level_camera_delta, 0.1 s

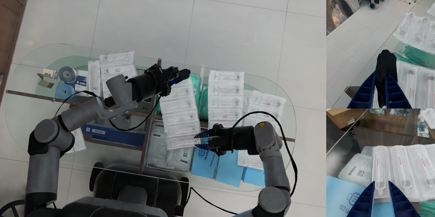R 151 1240 -87, -81 58 -10, -13 -1 99, 26. L 55 1190 176, 67 66 34, 46 0 -89, 17. Camera 1259, 1 100 4, 100 -1 0

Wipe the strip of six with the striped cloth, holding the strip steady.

R500500500500500500474 L493460491501500499493
